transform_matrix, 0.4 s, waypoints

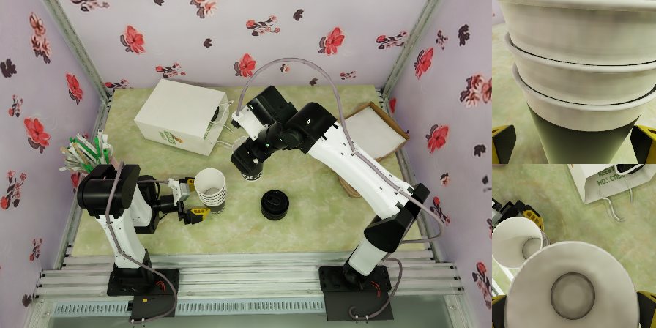R 271 -7 302, 34 43 -84, 77 -64 -2, 88. L 242 136 66, 22 -97 -13, -97 -22 4, 83. Camera -168 8 965, 51 0 -86, -2 -100 0
right matrix: 0.538 0.772 0.337 0.271 0.640 -0.635 0.433 -0.007 0.548 -0.017 -0.836 0.302; gripper: 0.088
left matrix: 0.066 -0.974 0.217 0.242 -0.119 -0.224 -0.967 0.136 0.991 0.037 -0.131 0.066; gripper: 0.083

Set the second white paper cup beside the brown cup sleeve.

right matrix: 0.582 0.707 0.402 0.292 0.564 -0.707 0.427 -0.087 0.586 -0.022 -0.810 0.270; gripper: 0.086
left matrix: 0.047 -0.977 0.208 0.232 -0.114 -0.213 -0.971 0.178 0.992 0.021 -0.121 0.094; gripper: 0.084
